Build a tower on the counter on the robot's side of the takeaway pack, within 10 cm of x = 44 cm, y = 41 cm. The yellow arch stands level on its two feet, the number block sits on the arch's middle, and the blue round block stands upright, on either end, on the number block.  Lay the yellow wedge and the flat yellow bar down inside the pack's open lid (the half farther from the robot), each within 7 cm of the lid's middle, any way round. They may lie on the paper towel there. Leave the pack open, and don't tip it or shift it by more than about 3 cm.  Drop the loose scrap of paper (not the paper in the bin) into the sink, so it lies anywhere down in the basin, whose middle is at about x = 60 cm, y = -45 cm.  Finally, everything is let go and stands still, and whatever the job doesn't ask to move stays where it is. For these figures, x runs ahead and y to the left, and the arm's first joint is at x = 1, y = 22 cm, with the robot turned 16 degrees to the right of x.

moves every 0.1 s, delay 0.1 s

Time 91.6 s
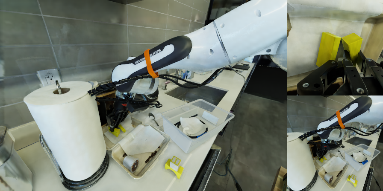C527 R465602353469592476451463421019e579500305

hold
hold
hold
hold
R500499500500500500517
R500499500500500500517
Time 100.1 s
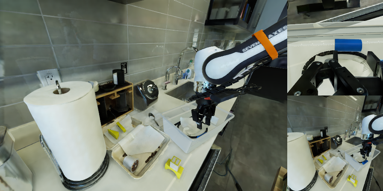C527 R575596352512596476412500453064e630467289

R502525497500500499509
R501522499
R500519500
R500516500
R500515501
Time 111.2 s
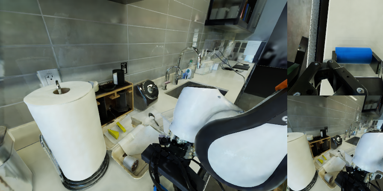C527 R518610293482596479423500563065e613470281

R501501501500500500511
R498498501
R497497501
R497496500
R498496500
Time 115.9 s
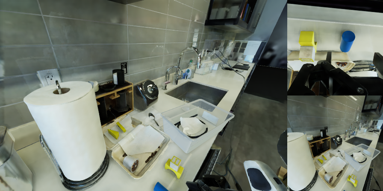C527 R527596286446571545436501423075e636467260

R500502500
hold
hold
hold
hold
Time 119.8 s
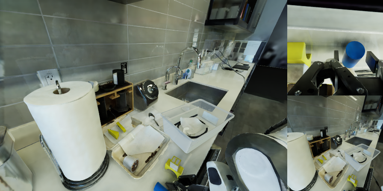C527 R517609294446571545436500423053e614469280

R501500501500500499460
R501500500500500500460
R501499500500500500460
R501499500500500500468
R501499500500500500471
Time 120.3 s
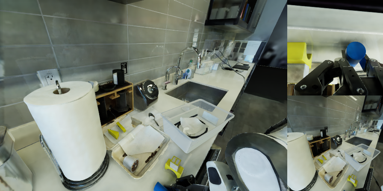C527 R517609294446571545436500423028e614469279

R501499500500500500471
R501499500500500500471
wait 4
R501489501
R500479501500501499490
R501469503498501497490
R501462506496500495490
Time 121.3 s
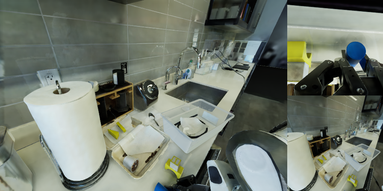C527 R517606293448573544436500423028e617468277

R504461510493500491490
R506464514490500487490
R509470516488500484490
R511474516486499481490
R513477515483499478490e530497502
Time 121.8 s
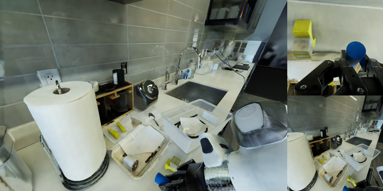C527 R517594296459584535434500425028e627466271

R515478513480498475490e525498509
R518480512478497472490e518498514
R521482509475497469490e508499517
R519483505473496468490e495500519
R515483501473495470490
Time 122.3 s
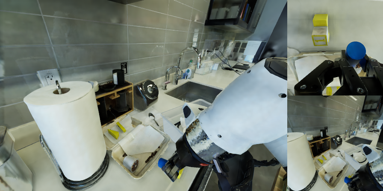C527 R522586303481596519433501426028e633466272

R510487501475495472490
R507494504478496474490
R505503507480498474490
R504508509480498473490
R503511511480499473490
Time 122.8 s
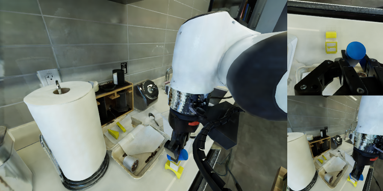C527 R527579305508599491435498424028e627467278

R503511513480499473490
R503511516480499473490
R503510517480499473490
R503509516480499474490
R503509516481500474490
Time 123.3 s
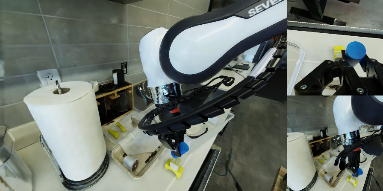C527 R531580309534589470436498423028e610472287

R502513514483500477490
R501516512485500479490
R500520508488500483490
R499521504491500487490
R499518502494500490490
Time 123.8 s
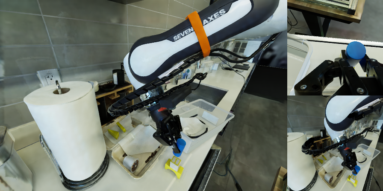C527 R532584313549576457436498424028e596480295

R500515501496500492490
R501512500497500494490
R502511499497500494490
R503511499497500494490
R503513499498500495490
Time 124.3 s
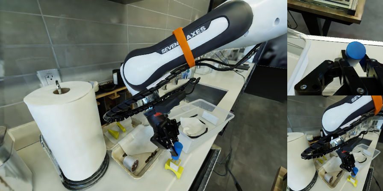C527 R531587313551574456436498423028e592484297

R502512499498500495490
R502510499498500495490
R502509499498500495490
R501508500498500496490
R501508500499500496490
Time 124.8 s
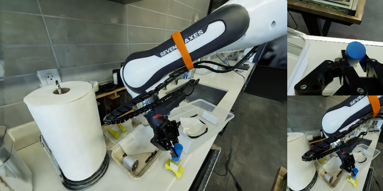C527 R532588313552573455436498423028e591484298

R501508500499500496490
R501507500499500496490
R501505500499500496490
R501501500499500497490
hold
hold
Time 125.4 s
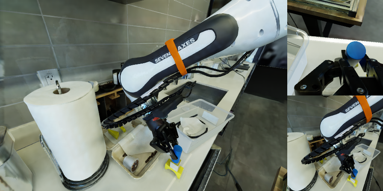C527 R532591313554570454436499423028e589487299

R501498500
R502498500
R502499500
R502499500
R502499500
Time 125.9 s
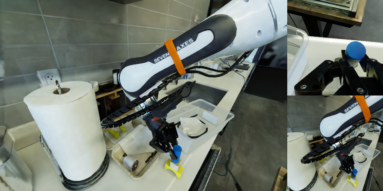C527 R531590313554570454436499423028e589487299

R502499500
R502499500
R502499500501500500525
R502499500501500500525
R502499500501500500525
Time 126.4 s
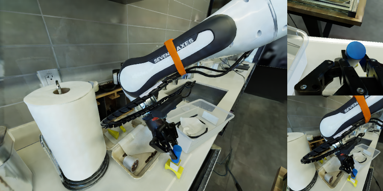C527 R531590313554570454436500423032e589487299

R502499500500500500518
R502499500500500500510
hold
hold
hold
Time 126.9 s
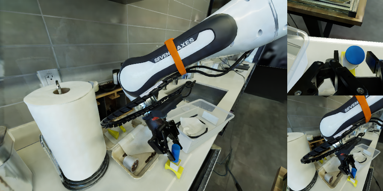C527 R532590313554570454436500423053e589487299

hold
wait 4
R494492505
R488483509
R482471514
R477462519
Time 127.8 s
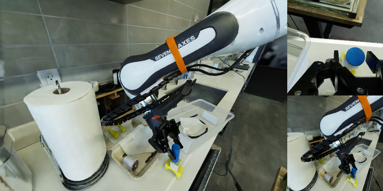C527 R532588314555570454436500423053e589486299

R480457524500497502500
R484456528500495503500
R495462535499490505500
R505468540498485507500
R513480544497482509500
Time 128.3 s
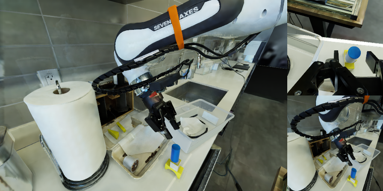C527 R529572322554573458439499420053e590486300

R517489545497481510500
R516495539497482509500
R517500538497482509500
R517504538497481510500
R516506535497482510500
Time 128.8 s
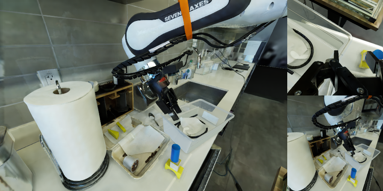C527 R536567338555577467457492410053e594484301

R518506537497482511500
R519505539498481511500
R518505536498482511500
R519504537498482511500
R520504538498481511500
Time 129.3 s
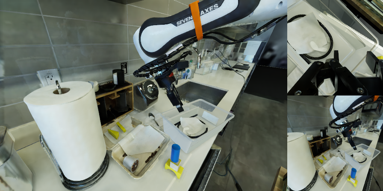C527 R544567354552583477479486403053e601480302

R518504536498482510500
R519505537498481511500
R519505539498480511500
R518505536498482510500
R519504538498481511500
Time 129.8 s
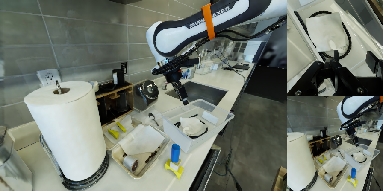C527 R551568367546587485499483401053e606477301

R519504540498480511500
R517504537499481510500
R518504538499481510500
R518505540499481511500
R516505537499482510500
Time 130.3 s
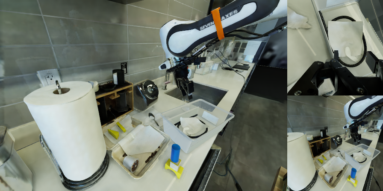C527 R559568380539592491521482404053e612475302

R517505539499481510500
R518505541499480510500
R515505538499481510500
R516505539499481510500
R516506540499481511500
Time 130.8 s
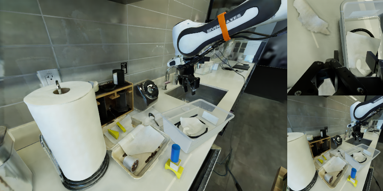C527 R568569395530595497542484411053e616474303

R513506537498482511500
R513506538498482512500
R513506540498481512500
R510506539498482511500
R511508542498482511500
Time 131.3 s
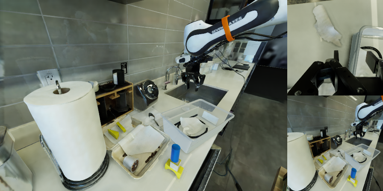C527 R576570408520598501561488421053e619474305

R511509545498481511500
R508509545499482511500
R507511547499483510500
R505513545499484510500
R502514542499486509500
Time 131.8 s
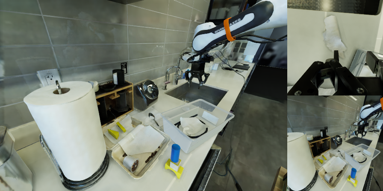C527 R585571419509600501576494435053e622475309

R499512536500489507500
R496514530500491505500
R493515525501493505500
R491516522501494505500
R491516520501494504500
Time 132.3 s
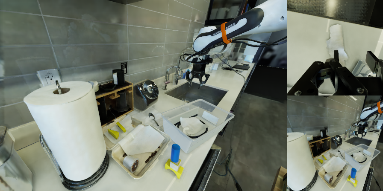C527 R588575426503600501582498443053e622478315

R492515519500495504500
R492514519500495504500
R493513519500496504500
R493513519501496504500
R492511517501496504500
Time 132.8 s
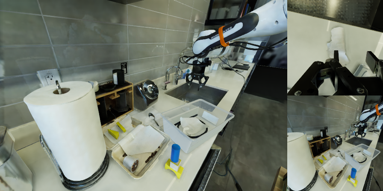C527 R589579428502600500584499446053e621480317

R491508516501497503500
R490506514501497503500
R490505514501497503500
R490504513501497503500
R490505513501498503500
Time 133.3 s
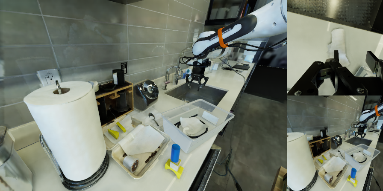C527 R589580429501600500585499447053e621480318

R492505512501498503500
R495504509
R498503505
R499500502
hold
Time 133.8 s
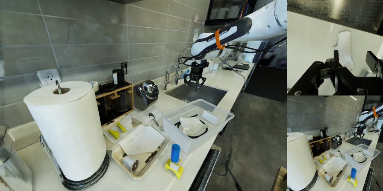C527 R587582432498600501586502449053e621482320

R500498498
R500498497
R501499497
R501499497
R501499497
R501499497
R501499497
R501499497
R501509497
R501518497
R500531497
R499541499
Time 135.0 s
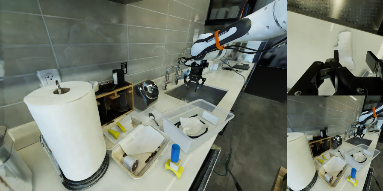C527 R587583432498600501586502449053e620483321

R498548501500499500500
R498551502
R498537503
R499534503
R499529504
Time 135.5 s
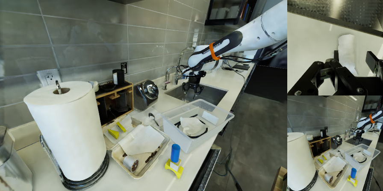C527 R586598431499600500586501449053e619486324

R499525503
R499525503
R499523503
R499521503
R499518503
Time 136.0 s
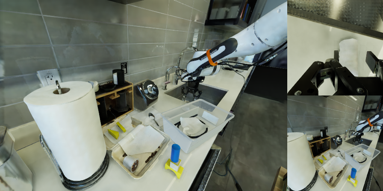C527 R586605431499600500586501449053e618489327

R499516502
R499515502
R499515502
R499515502
R499514502
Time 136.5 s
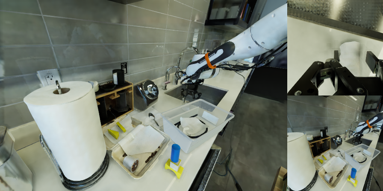C527 R586609431499600500586501449053e617490329

R499511502
R499508502
R499506502
R499505502
R499505502
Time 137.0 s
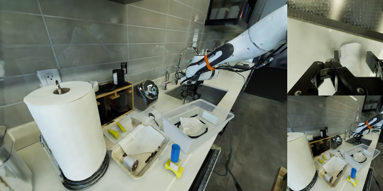C527 R586611432498600501586502449053e617491329

R500504501
R500503501
hold
hold
hold
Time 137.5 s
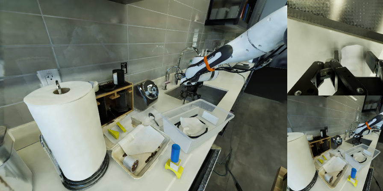C527 R586613432498600501586502449053e617491330

hold
R500499500500499500460
R500499500500499500460
R500499500500500500460
R499500500500500499460
R499501500500500499462
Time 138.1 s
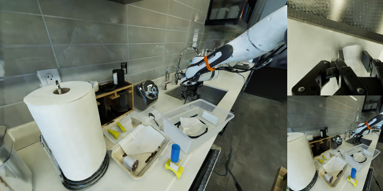C527 R586612432498600501587502450038e617491330

R499501500500500499462
R500501500500500499462
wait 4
R504495503
R507489506
R516482515
R526477523
R536478530
R541482534
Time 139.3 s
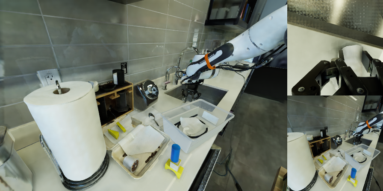C527 R590608437498600502586502449038e618492331

R540488534
R538494535
R537497536
R536498537
R528498530
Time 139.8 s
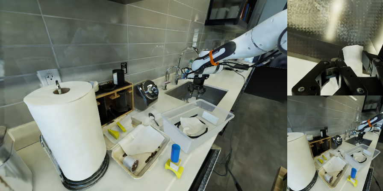C527 R603605447499600502586502449038e622496335

R528498530
R529498531
R531497533
R527497529
R525497527
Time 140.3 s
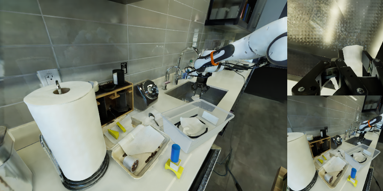C527 R616605458500600502586501449038e626504342

R521498524
R517497521
R515497519
R512497516
R510497513
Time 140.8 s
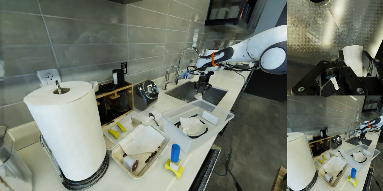C527 R622605464501600502586500449038e629510346

R509497511
R508496510e512516508
R508496509499499503490e512516508
R509496509
R510496507
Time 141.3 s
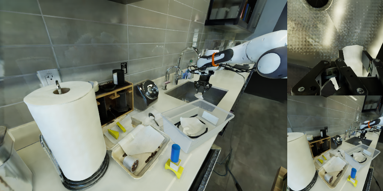C527 R624605468499600502586502449038e631515349

R507496504
R504496502
R503496501
R503496500
R503496500
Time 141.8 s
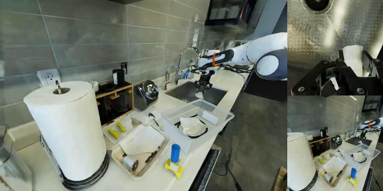C527 R625605469499600502586502449038e632517350

R503496500
R503498500
hold
hold
hold
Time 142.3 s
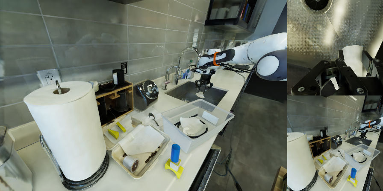C527 R627604469498600501587502450038e633518350

hold
hold
hold
hold
R500499500500500499540
R500499500500500499540
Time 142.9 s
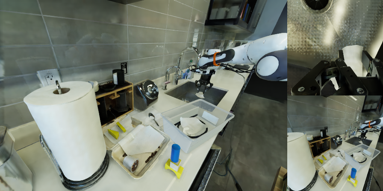C527 R626604469498600501587502450038e633518350

R500499500500500499540
R499500500500500500540
R499500499500501500532
R499500499499501500524
R499500499499501500515
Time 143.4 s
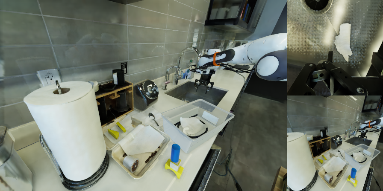C527 R626604469498600501587502450080e633518350

R499500500500501500507
hold
hold
hold
hold
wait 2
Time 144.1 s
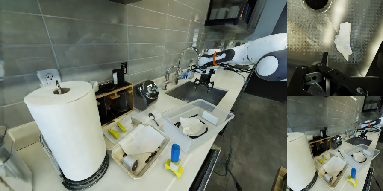C527 R626604469498600501587502450087e633518350

hold
R501495501
R501490500
R501479498
R501471495
R503457492
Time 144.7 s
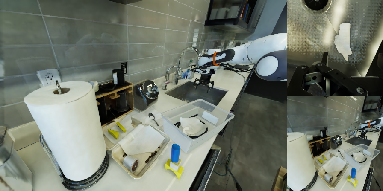C527 R626604469499600501586501450087e633518350

R504443489
R506429487
R506417488503499501500
R503422494505499501500
R499428502508499501500
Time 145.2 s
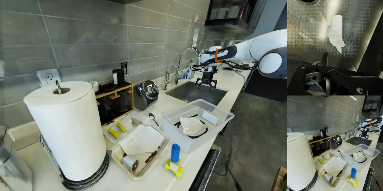C527 R630598462500600493586496448087e633513348

R495437508509498502500
R495462498504498502500e505476487
R497489492
R499503490
R502504491
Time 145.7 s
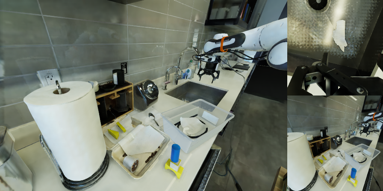C527 R628582466499600501586502449087e634507345

R502499494
R502494497
R501493499
R500494500
R500498501
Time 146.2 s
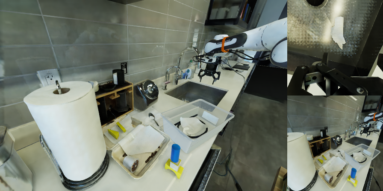C527 R629581464498600500586502449087e635506344

R500501502
R500503502
R501503502
R500502502
R500501502
